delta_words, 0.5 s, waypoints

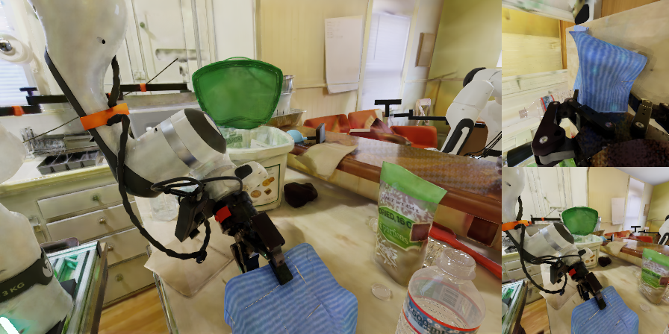R 28 310 281, 46 61 -65, -34 80 50, 89. Camera 371, -1 34 94, 100 4 0

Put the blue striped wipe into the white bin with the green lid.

R right 1 down 5 near 5 tipnear 4 cw 1 tipright 2
